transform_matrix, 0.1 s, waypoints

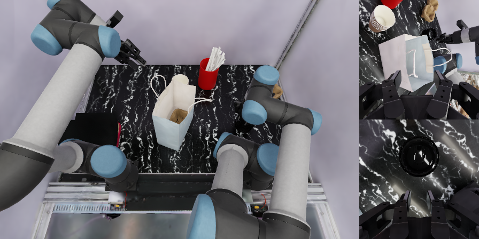R 203 -250 160, 0 0 -100, -70 -71 0, 28. L 293 188 414, -15 -67 -73, -41 -63 66, 55. Camera -263 40 941, 52 0 -86, -1 -100 0
right matrix: 0.709 -0.705 0.005 0.203 -0.705 -0.709 -0.002 -0.250 0.005 -0.002 -1.000 0.160; gripper: 0.028
left matrix: 0.900 -0.411 -0.147 0.293 -0.397 -0.632 -0.666 0.188 0.181 0.658 -0.731 0.414; gripper: 0.055

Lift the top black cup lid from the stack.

right matrix: 0.710 -0.704 -0.002 0.231 -0.704 -0.710 0.001 -0.279 -0.002 0.000 -1.000 0.131
left matrix: 0.899 -0.413 -0.145 0.293 -0.397 -0.629 -0.669 0.188 0.185 0.659 -0.729 0.414
